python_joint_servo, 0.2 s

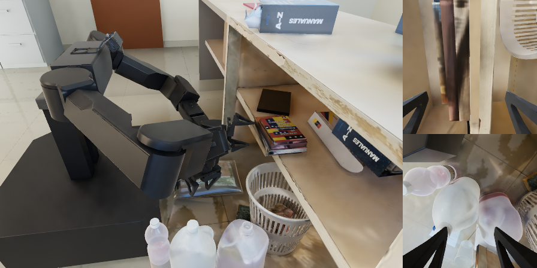R joints -87 53 111 -101 -51 65 52, 328 -287 -33, -12 -7 -99, 88 46 -14, 60. L joints 54 -9 -87 81 -31 7 -61, 550 -77 20, 98 -20 -6, -6 1 -100, 99. Camera 252 -850 573, 12 82 -56, 99 -14 0
right.servo_j([-1.525, 0.934, 1.937, -1.758, -0.893, 1.143, 0.908])
right.gripper.move(0.060)
left.servo_j([0.948, -0.164, -1.515, 1.406, -0.541, 0.115, -1.067])
left.gripper.move(0.099)

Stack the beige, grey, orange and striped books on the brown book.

right.gripper.move(0.061)
left.servo_j([0.958, -0.139, -1.518, 1.406, -0.548, 0.113, -1.063])
left.gripper.move(0.100)
